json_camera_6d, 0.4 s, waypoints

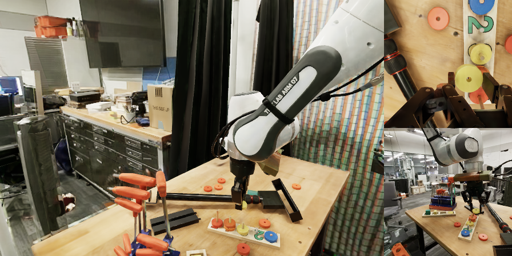R 152 232 675, 6 94 33, -43 32 -85, 36. Camera 497, -1 -96 -26
{"arm": {"position": [0.152, 0.232, 0.675], "rotation": [0.903, 0.093, -0.420, -0.427, 0.320, -0.846], "gripper": 0.036}}

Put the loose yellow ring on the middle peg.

{"arm": {"position": [0.160, 0.266, 0.648], "rotation": [0.924, 0.111, -0.365, -0.380, 0.349, -0.856], "gripper": 0.000}}
